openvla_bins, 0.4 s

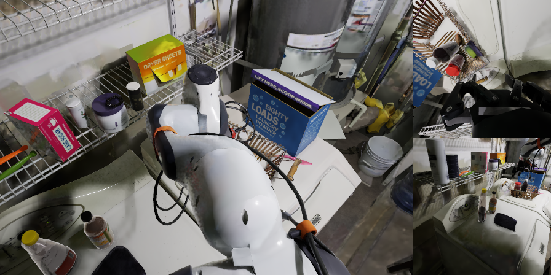R -45 2 889, -10 42 90, -94 27 -22, 83. Camera 908, 0 -66 -75

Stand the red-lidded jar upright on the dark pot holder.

157 110 145 126 124 121 239
